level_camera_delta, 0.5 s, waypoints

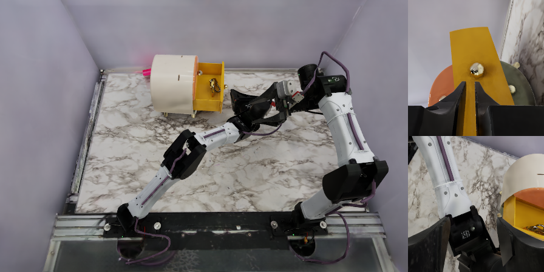R 160 632 440, -98 18 -7, -13 -34 93, 59. L 130 811 659, -9 18 98, -2 98 -18, 11. Camera 962, 0 87 49, 100 0 0

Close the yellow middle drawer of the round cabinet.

R500500500500500500501 L493503498499500501499
